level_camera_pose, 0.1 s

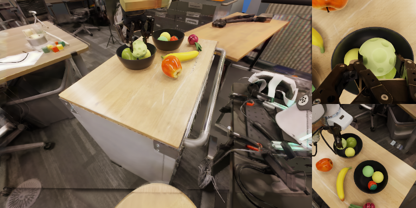R -71 216 490, 2 100 1, -87 3 -50, 54. Camera 305, -1 74 67, 100 2 0
R482554372502600501413503450054

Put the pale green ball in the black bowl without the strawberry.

R481562372500600501413500451013
